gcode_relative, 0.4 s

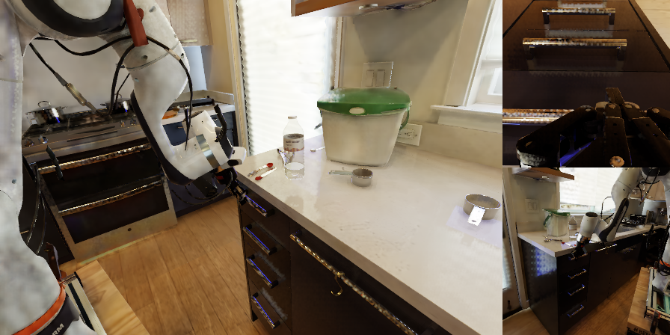R 561 75 -84, 32 -9 -94, 26 97 -1, 0. Camera 80 -479 372, 64 65 -41, 69 -72 -8

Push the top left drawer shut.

G91 G1 X0.5 Y0.2 Z-0.1 A0.0 B0.0 C0.0 S0.5
